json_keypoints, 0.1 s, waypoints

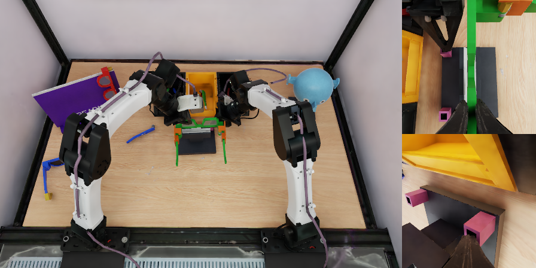R 402 -62 52, -6 63 -78, 3 -78 -63, 0. L 357 26 145, 1 -54 -84, -100 -5 2, 7. Camera -164 -6 964, 50 -1 -87, 0 -100 1
{"right": {"points": [409.0, -137.0, 145.2, 401.5, -53.8, 58.4, 402.2, -69.3, 45.8]}, "left": {"points": [356.4, 90.8, 246.5, 344.0, 25.7, 145.6, 370.8, 27.0, 145.0]}}

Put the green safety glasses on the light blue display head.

{"right": {"points": [403.7, -139.9, 120.8, 393.7, -61.5, 30.0, 393.8, -77.7, 18.2]}, "left": {"points": [350.9, 97.1, 251.7, 344.8, 36.3, 147.9, 364.8, 37.5, 148.0]}}
